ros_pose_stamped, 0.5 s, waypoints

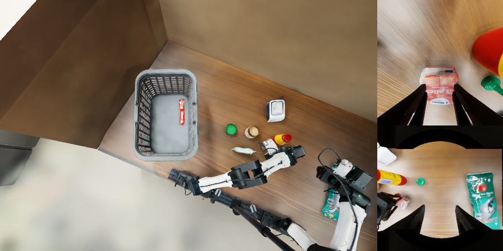R 329 -297 190, 41 -2 -91, -6 -100 0, 62. L 324 -91 32, 11 -6 -99, 79 -59 12, 42. Camera 92 328 1199, 17 7 -98, 41 -91 0
right_pose: {position: {x: 0.3287, y: -0.2968, z: 0.1903}, orientation: {x: 0.978, y: -0.031, z: 0.208, w: 0.006}}
right_gripper: {position: 0.0617}
left_pose: {position: {x: 0.3236, y: -0.0906, z: 0.0321}, orientation: {x: 0.892, y: 0.447, z: 0.033, w: 0.053}}
left_gripper: {position: 0.0423}

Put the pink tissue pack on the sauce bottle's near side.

right_pose: {position: {x: 0.3285, y: -0.2970, z: 0.1901}, orientation: {x: 0.978, y: -0.031, z: 0.208, w: 0.006}}
right_gripper: {position: 0.0621}
left_pose: {position: {x: 0.3151, y: -0.0960, z: 0.0263}, orientation: {x: 0.900, y: 0.433, z: 0.022, w: 0.051}}
left_gripper: {position: 0.0000}
